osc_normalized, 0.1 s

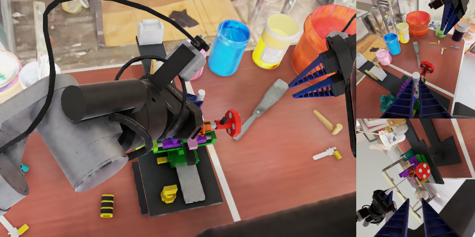R 357 -207 343, 9 82 -57, -48 -46 -74, 25. L 357 0 360, 40 -77 -50, -89 -46 0, 11. Camera 38 198 856, 49 -26 -83, -28 -95 14

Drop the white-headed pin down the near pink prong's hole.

[0.000, 0.000, 0.000, 0.000, 0.000, 0.000, 0.52, 0.000, 0.005, -0.022, 0.000, 0.000, 0.000, 1.00]
